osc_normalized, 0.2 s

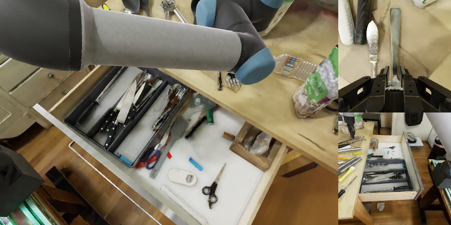R 756 -310 257, 11 9 -99, 59 -81 -1, 19. Camera 241 -459 833, 35 29 -89, 65 -76 0

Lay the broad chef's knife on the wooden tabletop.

[-0.007, -0.003, 0.059, 0.000, 0.000, 0.000, 0.53]
